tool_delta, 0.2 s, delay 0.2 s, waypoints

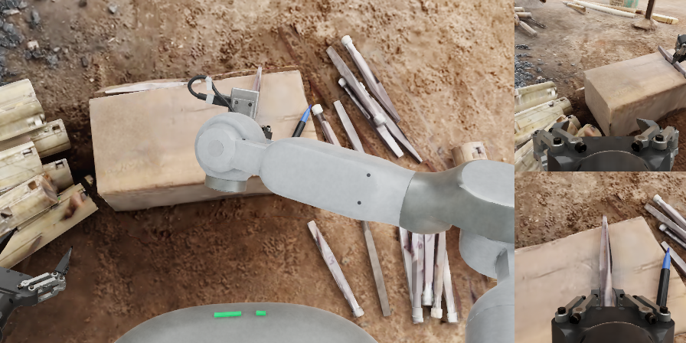R -15 1094 393, 7 91 42, 99 0 -17, 17. L -343 1010 175, 23 57 79, 96 0 -28, 97. Camera 1258, 0 96 28, 100 0 0

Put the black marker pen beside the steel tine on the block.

R500500501500500500518
